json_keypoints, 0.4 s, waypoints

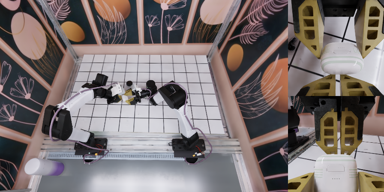R 278 89 104, -28 96 0, 96 28 -1, 45. L 271 128 114, 16 -60 -78, -96 -28 1, 0. Camera -186 -53 947, 49 2 -87, 1 -100 -2
{"right": {"points": [311.8, -26.3, 104.2, 247.3, 79.9, 104.2, 309.3, 98.0, 103.5]}, "left": {"points": [251.5, 200.0, 207.4, 261.4, 124.8, 113.8, 280.7, 130.4, 113.6]}}

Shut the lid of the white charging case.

{"right": {"points": [314.8, -27.5, 103.4, 256.9, 80.6, 103.2, 305.7, 94.8, 102.6]}, "left": {"points": [244.6, 216.8, 226.6, 254.1, 141.6, 133.0, 273.3, 147.1, 132.7]}}
